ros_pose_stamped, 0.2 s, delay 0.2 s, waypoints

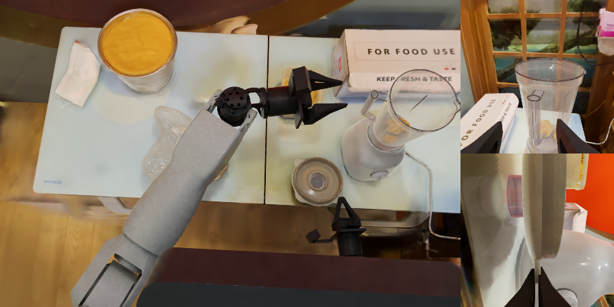R 350 -245 43, 99 10 -12, 13 -1 99, 3. L 509 -160 369, 15 -99 1, -99 -15 -1, 47. Camera 160 42 1150, 27 1 -96, 4 -100 0
right_pose: {position: {x: 0.3505, y: -0.2448, z: 0.0429}, orientation: {x: 0.510, y: 0.550, z: 0.496, w: 0.438}}
right_gripper: {position: 0.0029}
left_pose: {position: {x: 0.5091, y: -0.1601, z: 0.3687}, orientation: {x: 0.531, y: -0.460, z: 0.543, w: 0.461}}
left_gripper: {position: 0.0469}

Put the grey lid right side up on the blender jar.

right_pose: {position: {x: 0.3332, y: -0.2315, z: 0.1243}, orientation: {x: 0.589, y: 0.466, z: 0.603, w: 0.269}}
right_gripper: {position: 0.0000}
left_pose: {position: {x: 0.4867, y: -0.1347, z: 0.3751}, orientation: {x: 0.563, y: -0.403, z: 0.587, w: 0.421}}
left_gripper: {position: 0.0477}
